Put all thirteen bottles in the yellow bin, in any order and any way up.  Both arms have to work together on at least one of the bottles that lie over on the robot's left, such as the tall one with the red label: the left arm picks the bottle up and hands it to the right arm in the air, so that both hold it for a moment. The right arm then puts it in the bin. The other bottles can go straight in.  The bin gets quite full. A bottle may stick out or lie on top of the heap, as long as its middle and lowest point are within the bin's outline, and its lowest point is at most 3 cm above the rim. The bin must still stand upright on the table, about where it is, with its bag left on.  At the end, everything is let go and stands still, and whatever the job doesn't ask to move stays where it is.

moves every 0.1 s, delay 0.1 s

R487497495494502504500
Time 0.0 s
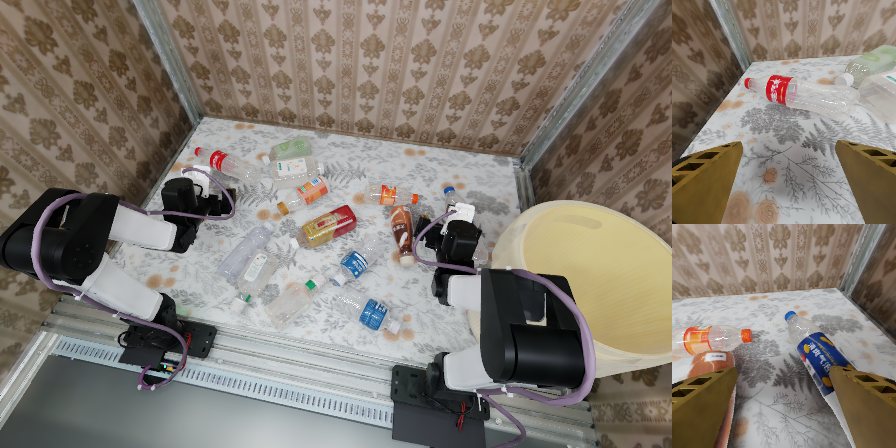C558 R571668360522539589597503475094 L413670388498542591600510498094

R475495489489504508500
R465490485485507511500
R466484485484510512500
R470492481480513512500
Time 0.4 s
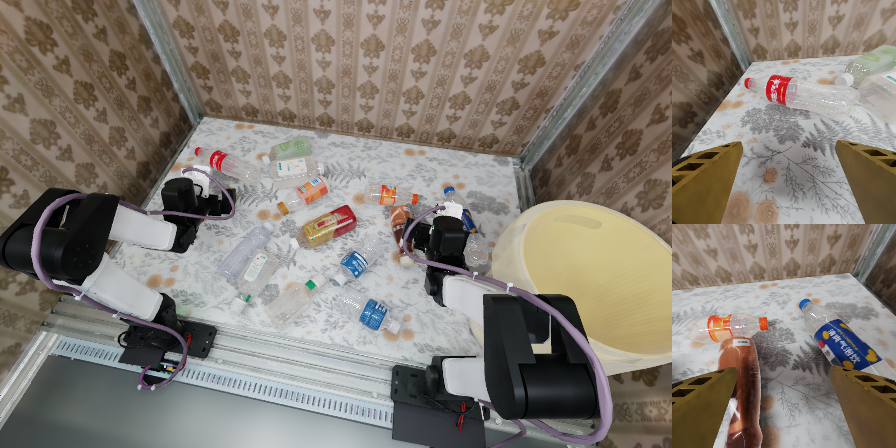C558 R560667358517549585597507476094 L413670388498542591600510498094

R473501475476515511500
R474505471474515509500
R473503470475515508500
R473502471475515507500
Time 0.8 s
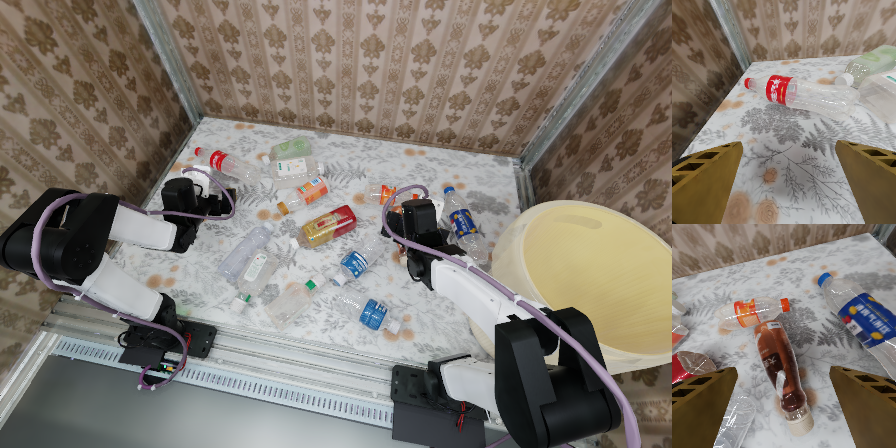C558 R547664354515567573594513469094 L413670388498542591600510498094

R473505470474515506500
R473507469474516505500
R473505468474515505500
R472503468475515505500
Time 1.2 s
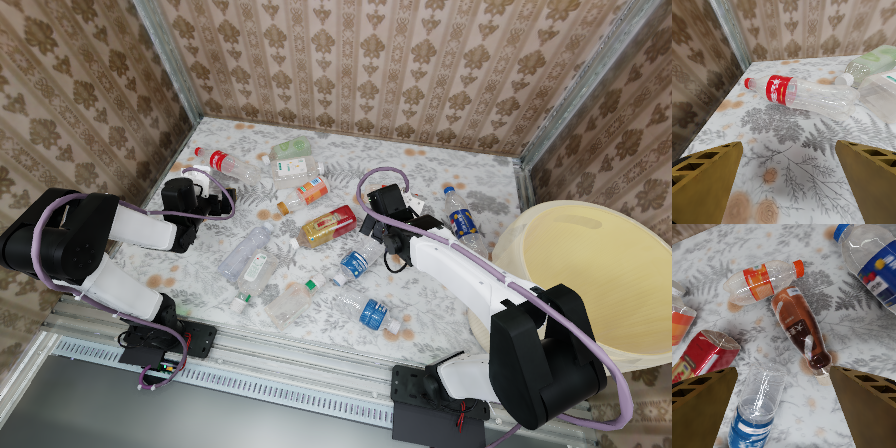C558 R533664348513583555590514459094 L413670388498542591600510498094

R471502468474514505500
R482502473480511503500
R484502473481510502500
R486502473482510502500
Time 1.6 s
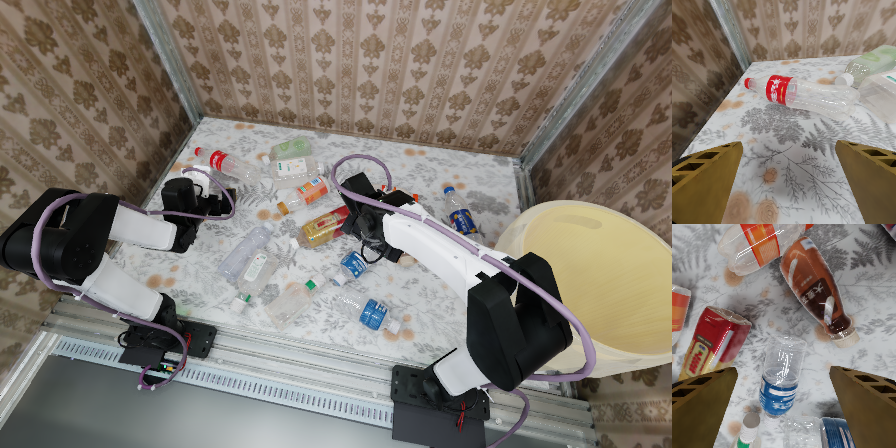C558 R523664343511592537585511448094 L413670388498542591600510498094

R481500476482508502500
R488500480486507501500
R492499481487506500500
R494499482488506499500
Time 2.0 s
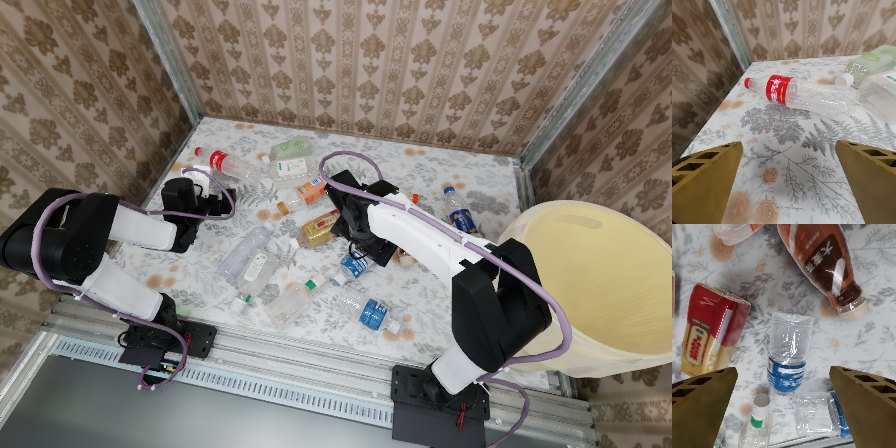C558 R516665339509596525581508442094 L413670388498542591600510498094

R492498484489505499500
R492498485489504499500
R495498485490504499500
R496498486490503498500
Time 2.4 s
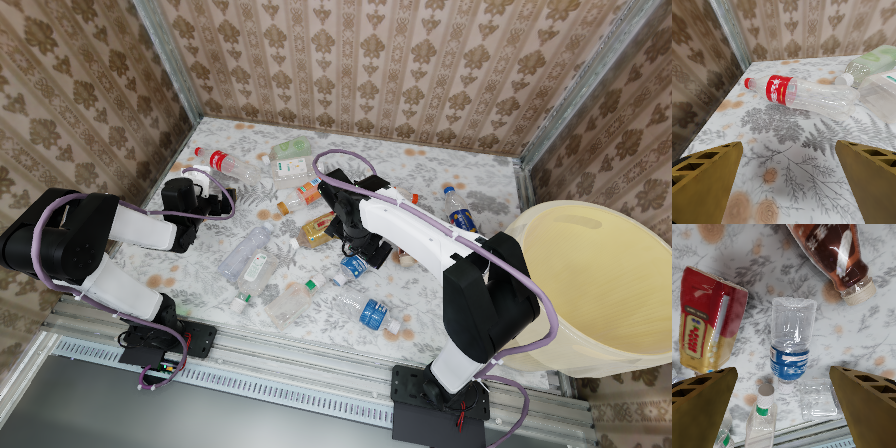C558 R513665337507598518579506439094 L413670388498542591600510498094

R496499486491503498500
R496499486491503498500
R499498487492503498500
R502498489493502497500
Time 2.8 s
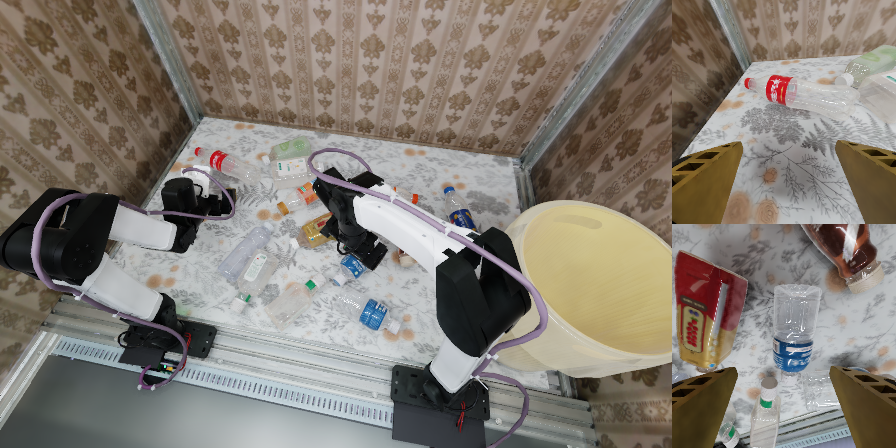C558 R510665336506599514578504438094 L413670388498542591600510498094

R503498490494502497500
R504498491495501496500
R504498491495501496500
R504498492495501496500
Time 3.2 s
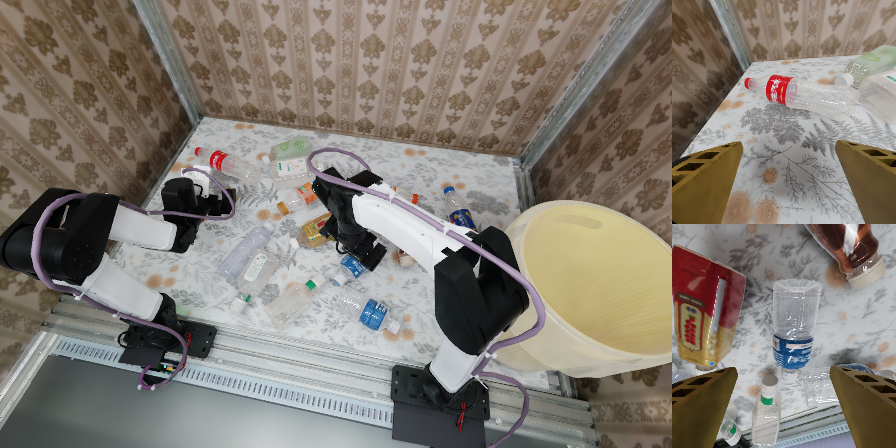C558 R510665335506599512577503437094 L413670388498542591600510498094

R504499492496501497500
R505500493497501497500
R504500495498500498500
R503500497
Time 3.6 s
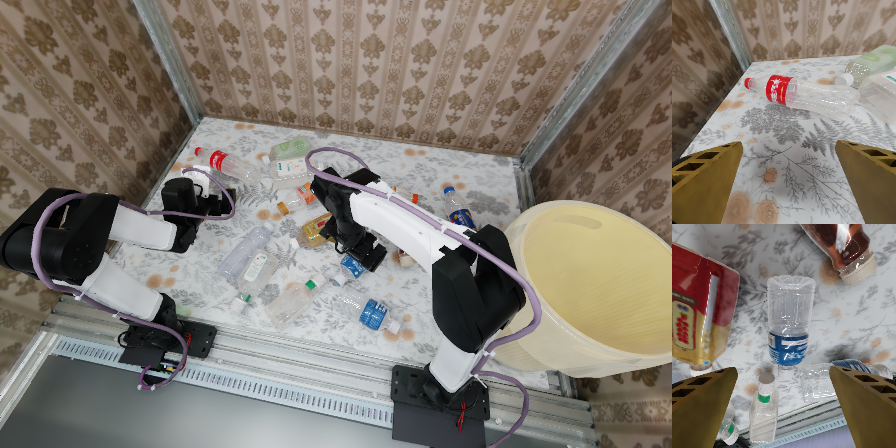C558 R510664334508599509577500436094 L413670388498542591600510498094

hold
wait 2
R501515502
R502530502
R503542503
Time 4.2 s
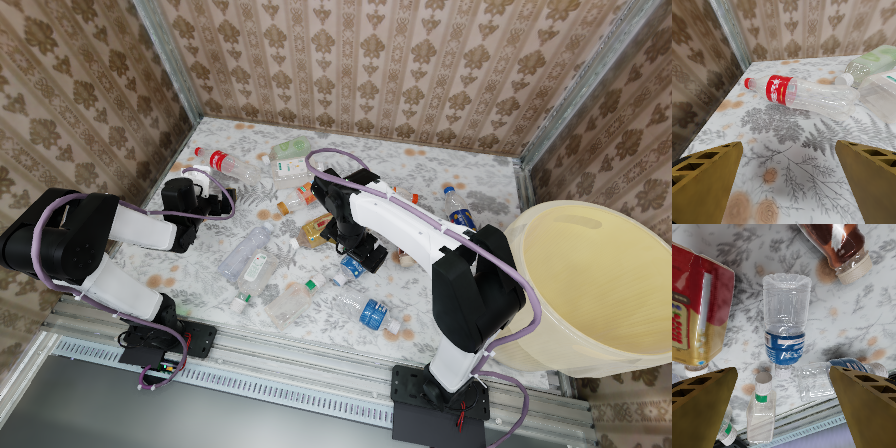C558 R511665333509599508577498436094 L413670388498542591600510498094

R502549506
R499549511503500502500
R497542512504500502500
R497529512505500503500
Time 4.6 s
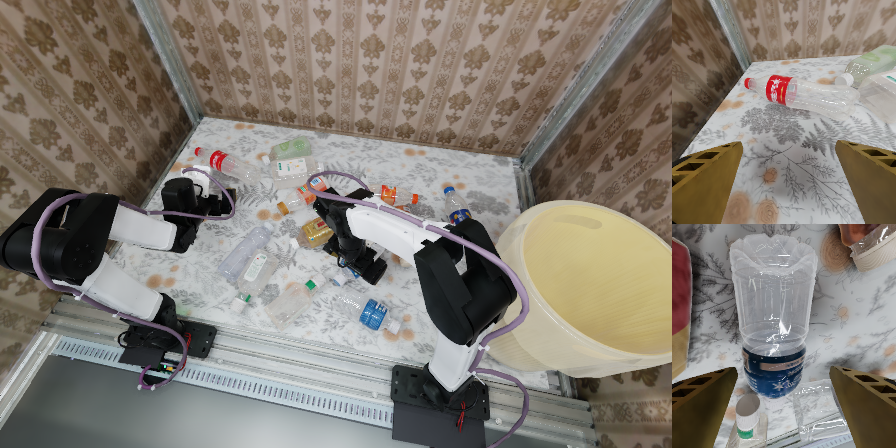C558 R512679331511599504577494436094 L413670388498542591600510498094

R498519512505500503500
R499511510504500503500
R500509508503500502500
R502508505
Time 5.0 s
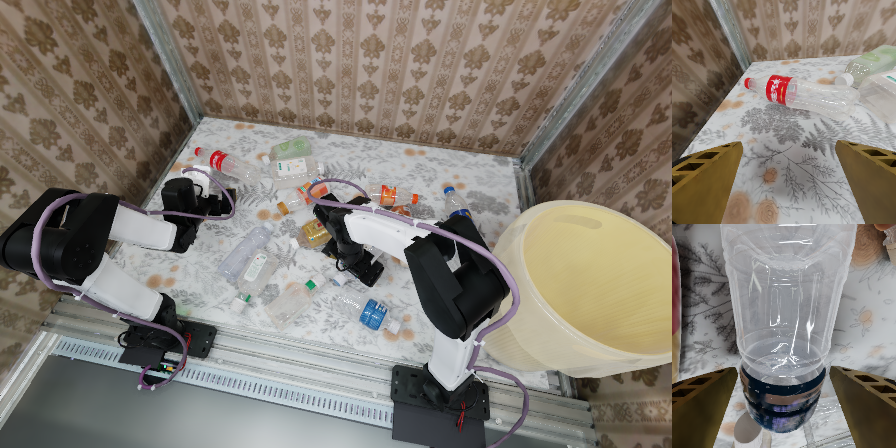C558 R511683333509599507577497436094 L413670388498542591600510498094

R503508504
R503508503
R504508503
R503506503501500500460
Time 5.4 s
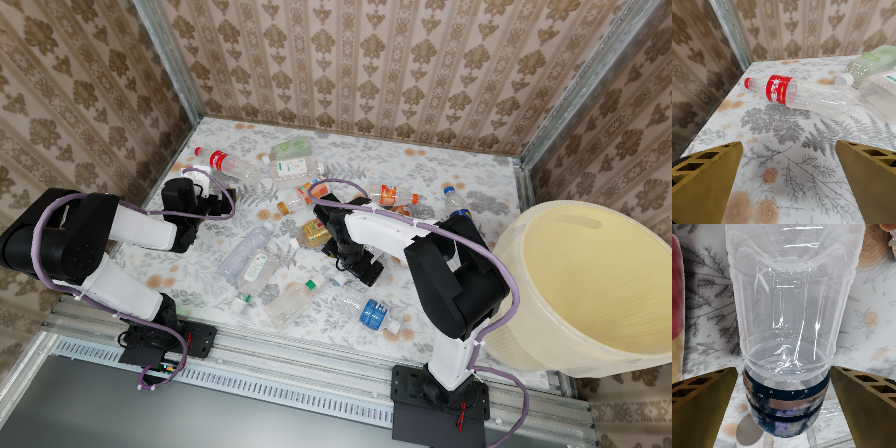C558 R511684333509599508577498436094 L413670388498542591600510498094

R501504502501500500460
R499501502501499500460
R500501501501499500460
R500501501501500500460
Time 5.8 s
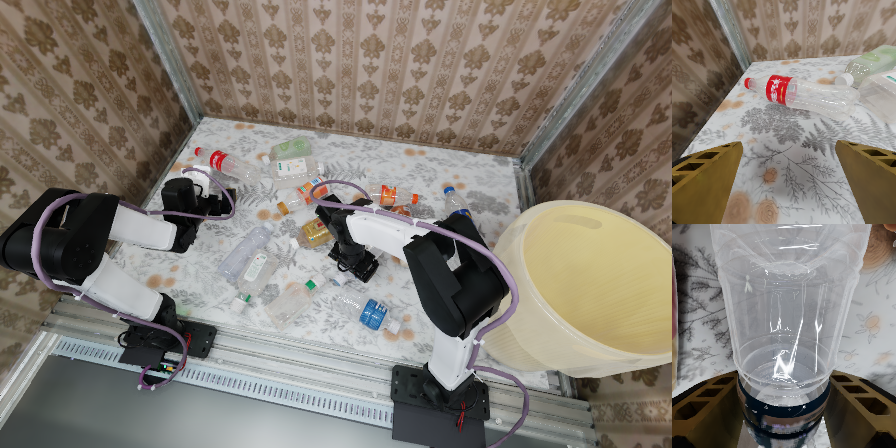C558 R512685334509599508577498436061 L413670388498542591600510498094

R500501501500500500460
hold
R503476499501500499490
R505452498
R516432497504500498490
R526415496508500498490
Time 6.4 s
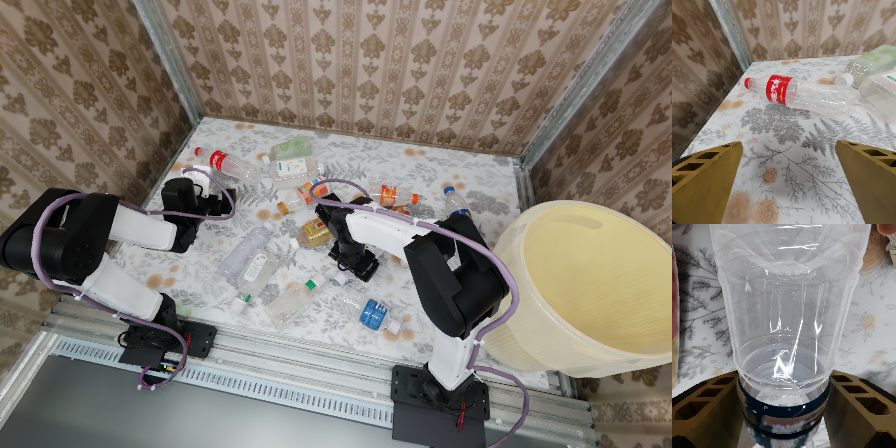C558 R512682334509599507577498436061 L413670388498542591600510498094

R526430494507501498490
R520454492503500497490
R512478492500500496490
R508486493499500497490
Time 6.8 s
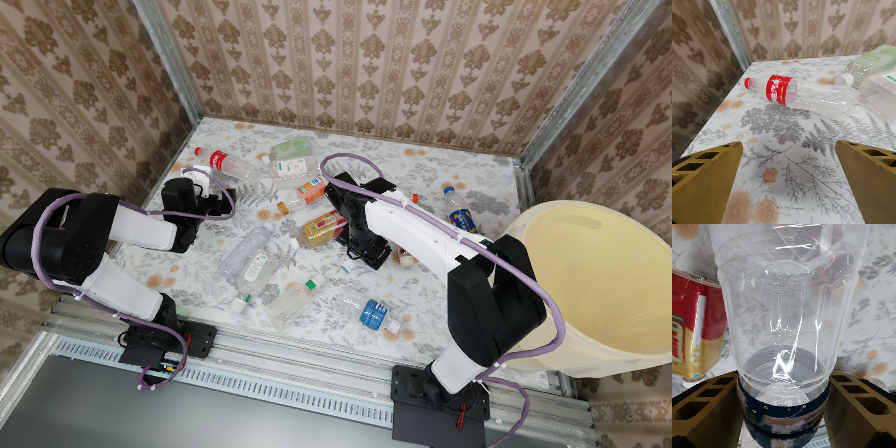C558 R516666334508599514577503436061 L413670388498542591600510498094

R506486496
R505486497
R504486498
R502487500
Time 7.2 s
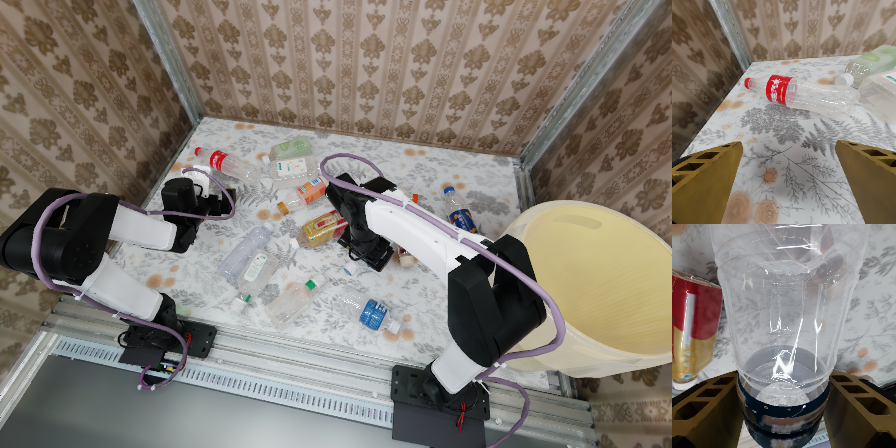C558 R518665333511599512577500436061 L413670388498542591600510498094

R501490500
R500494500
R500497500
hold
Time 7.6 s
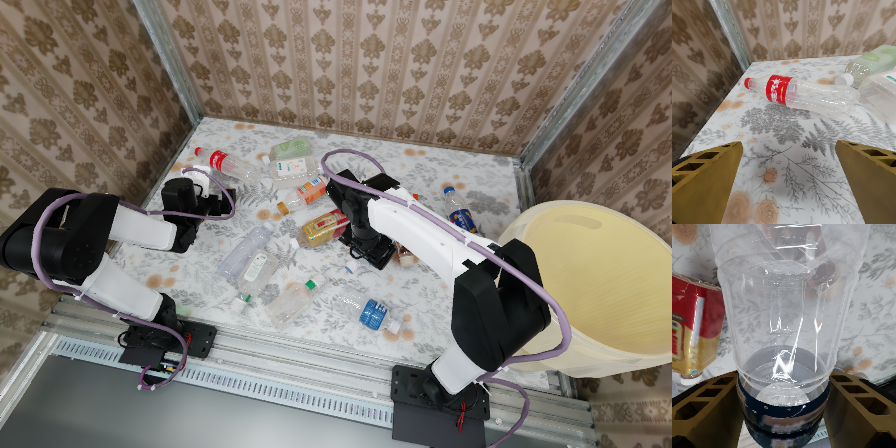C558 R518663333511598513577500436061 L413670388498542591600510498094

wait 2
R512481499503500499490
R526461497506500498490
R538445495509500497490
R544438493510499496490
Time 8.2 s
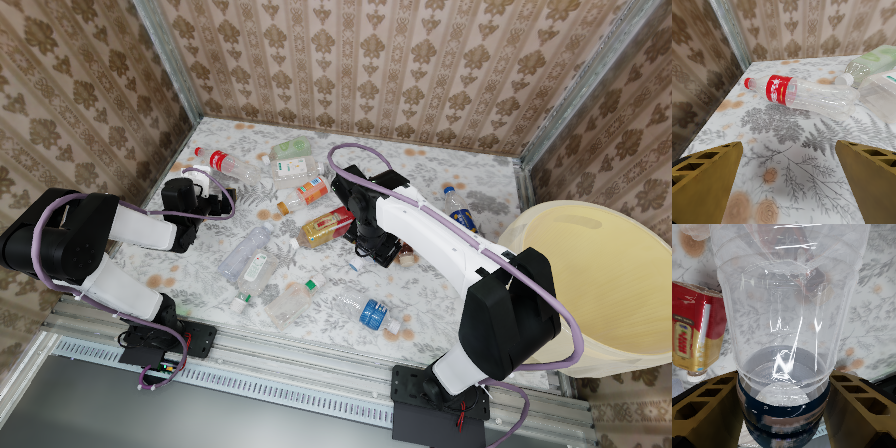C558 R522656333511598518576503435061 L413670388498542591600510498094

R545442490509498494490
R545448489507498493490
R545451489506498492490
R545450490507498492490
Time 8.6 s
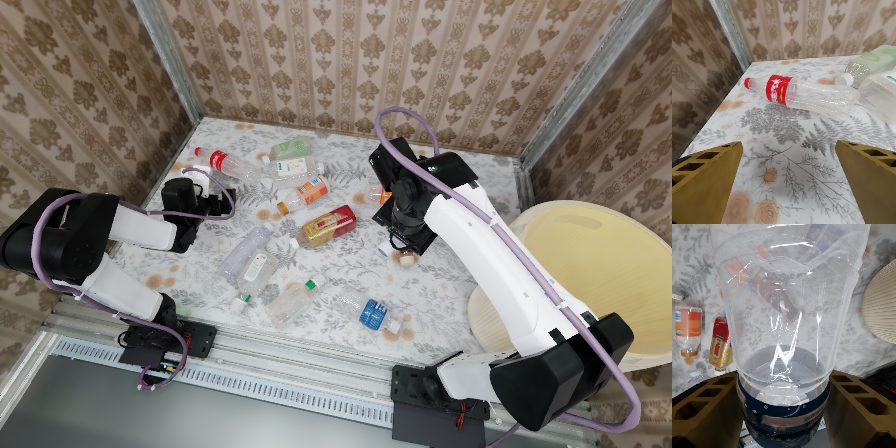C558 R536635332513594531575511435061 L413670388498542591600510498094

R545449490507498493490
R545449490508498493490
R545451490508497493490
R545454490508497493490
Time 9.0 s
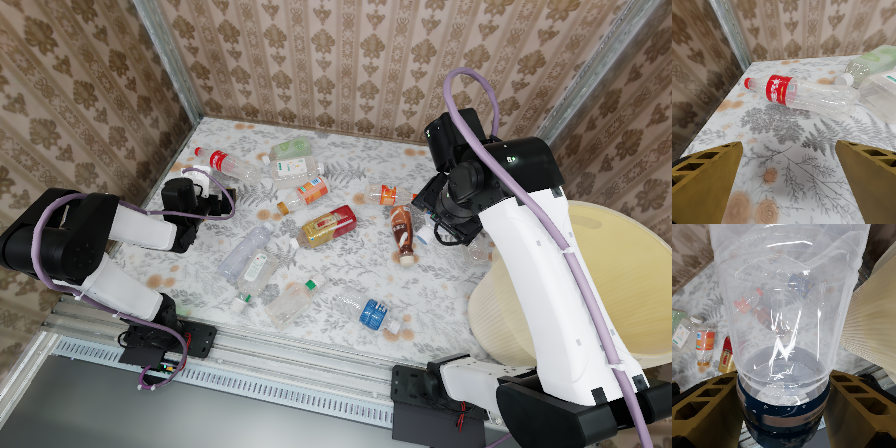C558 R551616329518589541574515434061 L413670388498542591600510498094

R542464491506496495490
R536474492505495497490
R529481495503493499490
R527487497503493501490
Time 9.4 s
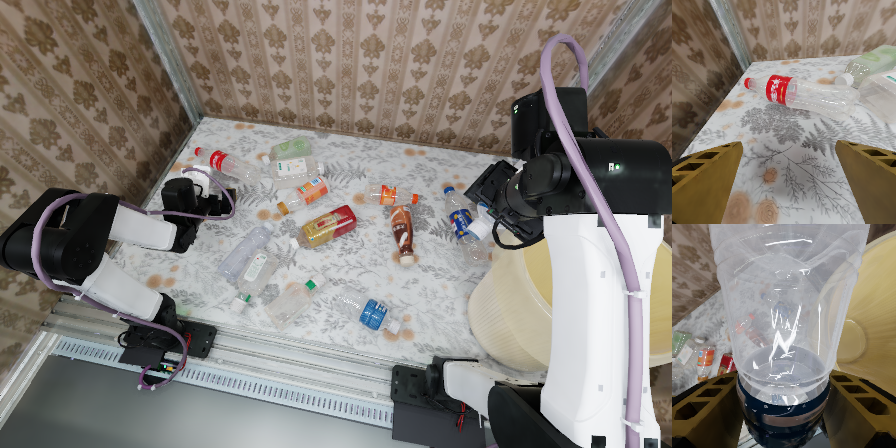C558 R569603323526584547571515432061 L413670388498542591600510498094

R529490498504493502490
R531494499504493503490
R520495503504491503490
R519500504504490504490
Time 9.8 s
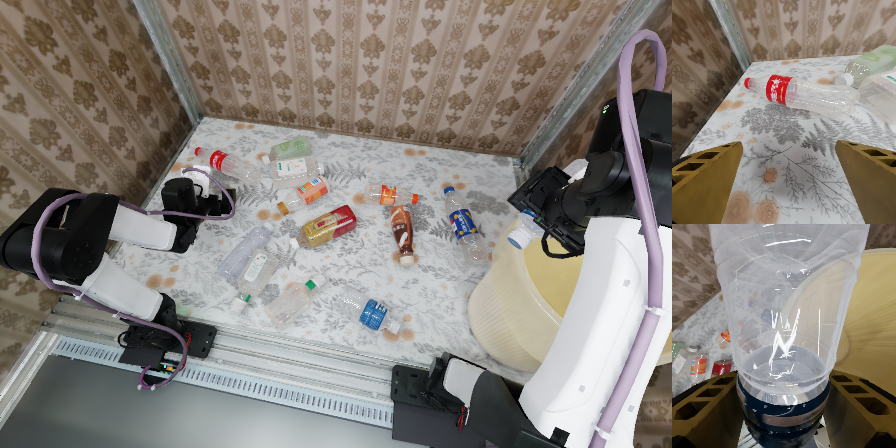C558 R582601317529584545568516428061 L413670388498542591600510498094

R522506504503490505490
R530512502502492506490
R528523503499493507490
R524534505497492510490
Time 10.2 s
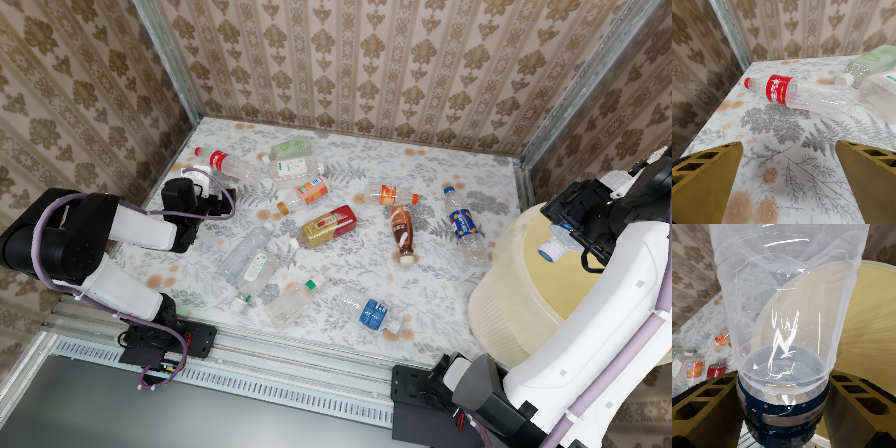C558 R591601311528585545567517427061 L413670388498542591600510498094

R523541505497493511490
R522544506497494510490
R520545508498495508490
R520544510499496506490
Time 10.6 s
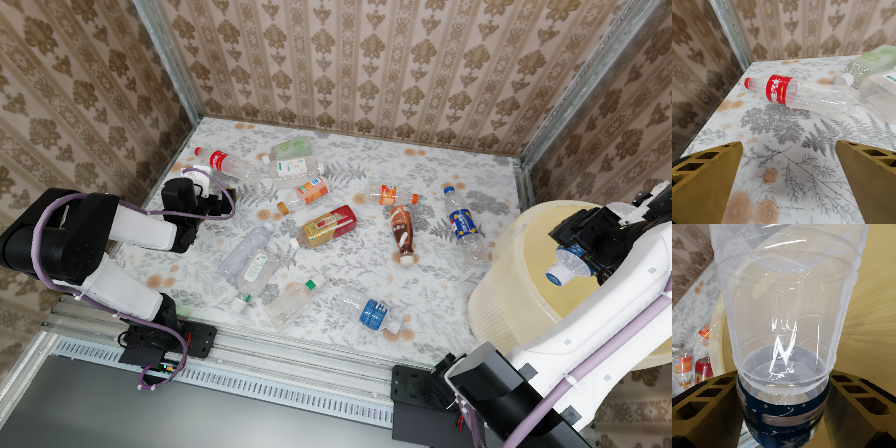C558 R596613306518591537564517426061 L413670388498542591600510498094

R519544512500497504490
R518545512500499503490
R516545512499499502490
R516545511498500500490
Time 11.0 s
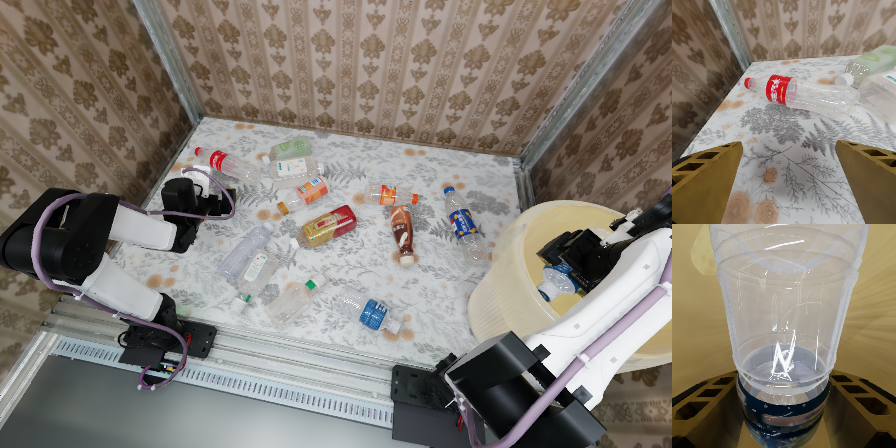C558 R598627305510595530563517424061 L413670388498542591600510498094

R515545511498501499490
R514546511497502499490
R513547512497502499490
R512548513497503499490
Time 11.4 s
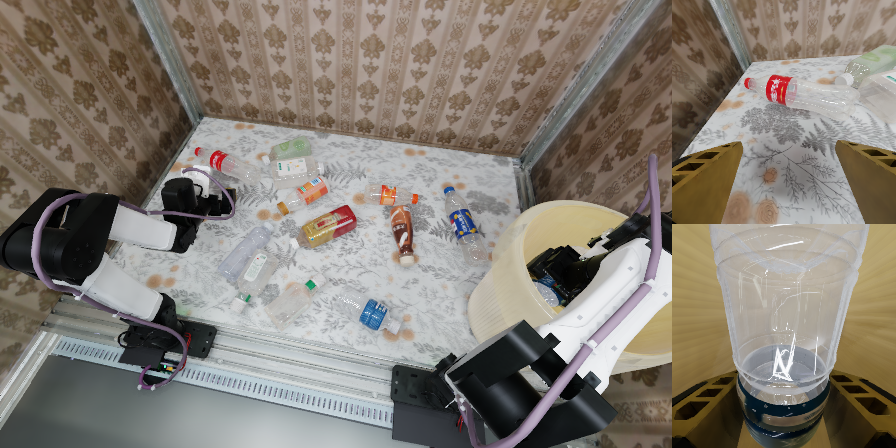C558 R599641304507597522562513423061 L413670388498542591600510498094

R512550512496503499490
R512552512495503500490
R512554512495504500490
R511555512495504501490
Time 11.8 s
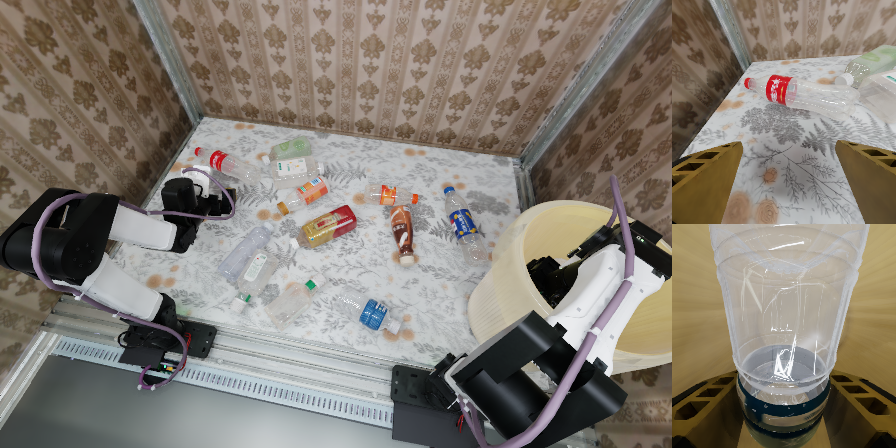C558 R600654303507599514561507421061 L413670388498542591600510498094

R509555511495504501490
R508555511495504500490
R507556510494504500490
R506551509497503500490
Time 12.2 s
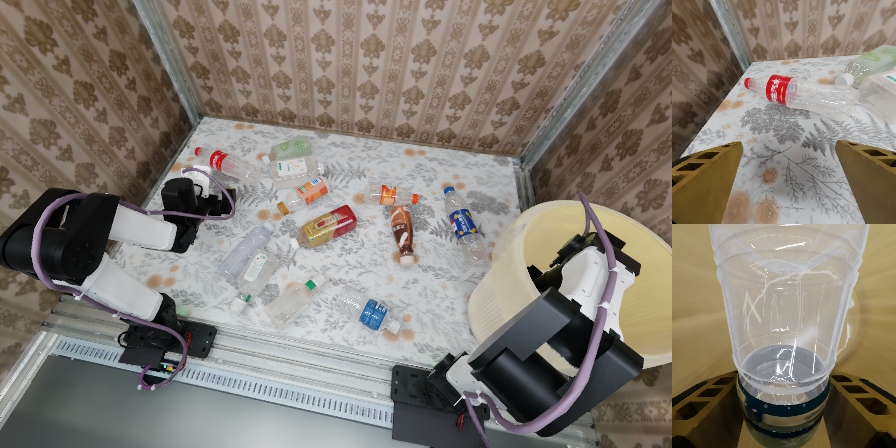C558 R601669304505600505559502419061 L413670388498542591600510498094

R506545509
R505535508
R504528508
R502521507502501500516
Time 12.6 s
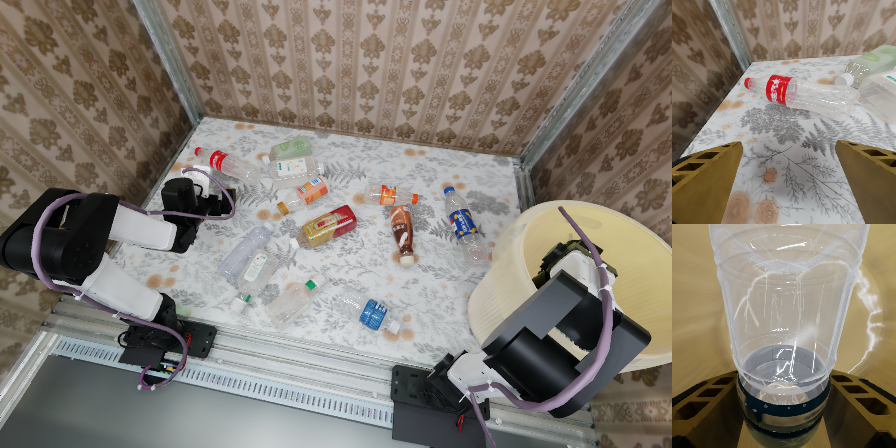C558 R602679304505600502558499418061 L413670388498542591600510498094

R500518505501501500516
R498516504500501501515
R496516503
R496516502
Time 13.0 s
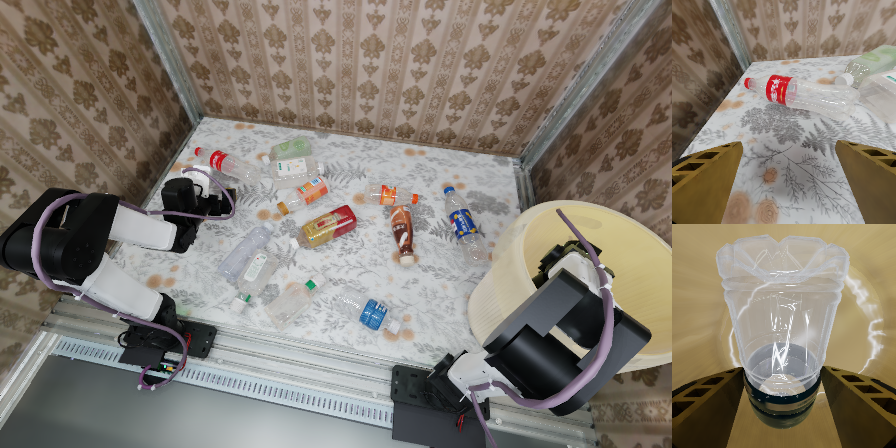C558 R603680305507600504557499418076 L413670388498542591600510498094

R496516502
R496513502
R497485502501500501500
R499457502503500499500
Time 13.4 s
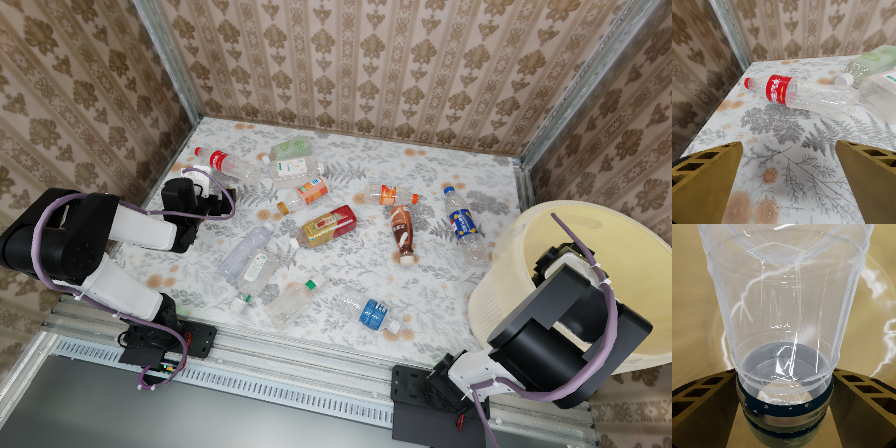C558 R602683305506600502557498418076 L413670388498542591600510498094

R501436500505499496500
R501421498507498494500
R496420492507498494500
R491426487505497496500
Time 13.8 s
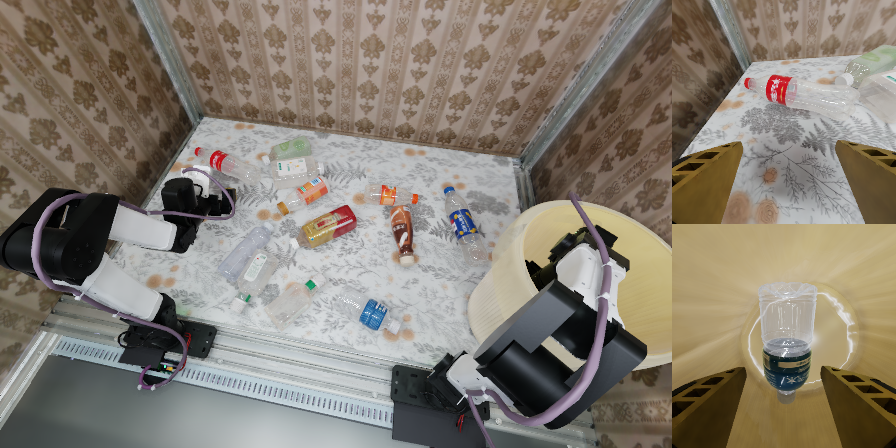C558 R605667308513599509557500418076 L413670388498542591600510498094

R489429485505496496500
R488429485505496496500
R487429486506495494500
R486429486506495493500
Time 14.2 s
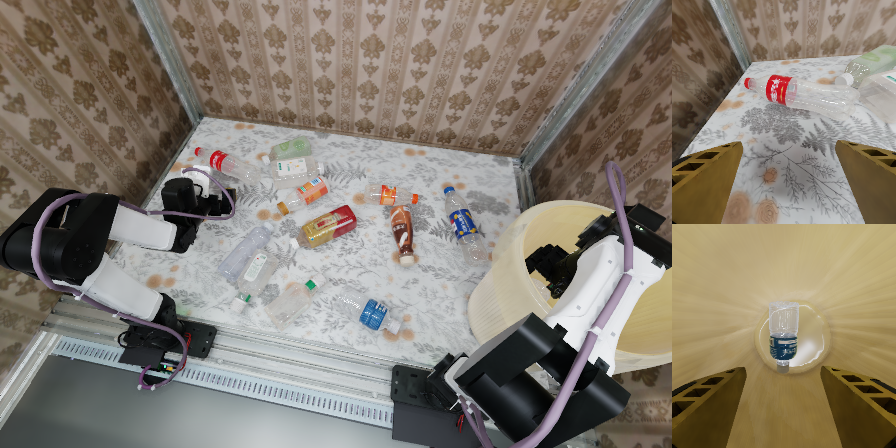C558 R606645306521596516558500419076 L413670388498542591600510498094

R483430486506494492500
R482430487506494492500
R484451488505496495500
R485473490502497498500
